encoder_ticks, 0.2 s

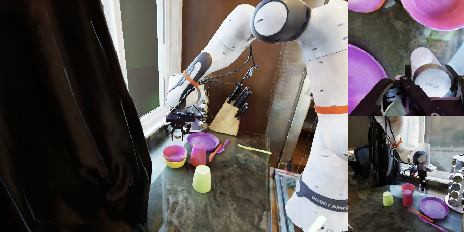R joints -10 24 -8 -119 5 144 42, 563 -174 65, 0 0 -100, 89 46 0, 50. Camera 234 544 534, 40 -83 -39, -90 -44 0
1939,2320,1962,694,2104,3682,2520,50

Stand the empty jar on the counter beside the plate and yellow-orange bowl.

1941,2311,1961,690,2101,3677,2523,70
